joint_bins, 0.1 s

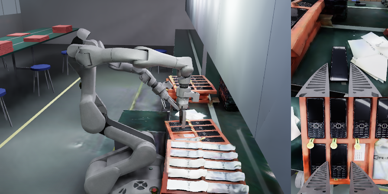R joints 14 -21 -124 -48 166 -66 -46, 322 -180 64, -1 0 -100, 4 -100 0, 63. L joints 58 57 46 -116 -93 30 55, 356 204 20, 70 -3 -71, -3 -100 1, 62. Base. Camera 11 -1741 815, 5 94 -34, 100 -5 0

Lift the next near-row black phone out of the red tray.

126 128 128 128 125 129 131 138 128 128 128 128 128 128 128 135 128 128 128
